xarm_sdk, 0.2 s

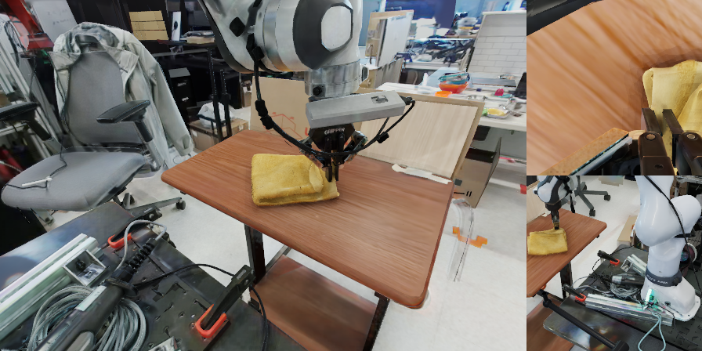R 611 -116 40, 3 -7 -100, -72 69 -7, 9. Camera 196 -318 332, 61 58 -54, 65 -75 -7
arm.set_servo_cartesian([611.2, -116.4, 40.1, -176.0, -2.1, -133.7])
arm.set_gripper_position(83)

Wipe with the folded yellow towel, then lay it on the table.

arm.set_servo_cartesian([614.0, -110.9, 36.0, -175.0, -0.2, -133.2])
arm.set_gripper_position(0)
